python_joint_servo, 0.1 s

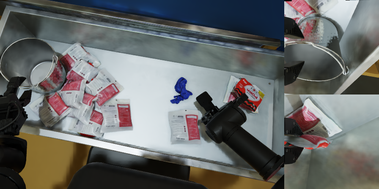R joints -26 -39 68 -82 -38 59 -58, 454 -402 89, 65 -60 -47, 34 -31 89, 20. L joints 52 26 22 -133 125 -25 33, 296 496 224, 68 25 -70, 66 23 72, 51. Camera 159 3 991, 24 5 -97, 19 -98 0
right.servo_j([-0.453, -0.684, 1.188, -1.428, -0.669, 1.032, -1.007])
right.gripper.move(0.020)
left.servo_j([0.914, 0.453, 0.389, -2.325, 2.175, -0.437, 0.575])
left.gripper.move(0.051)

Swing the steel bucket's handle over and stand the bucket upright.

right.servo_j([-0.456, -0.660, 1.208, -1.362, -0.647, 0.986, -0.973])
right.gripper.move(0.051)
left.servo_j([0.884, 0.465, 0.377, -2.298, 2.180, -0.437, 0.574])
left.gripper.move(0.050)
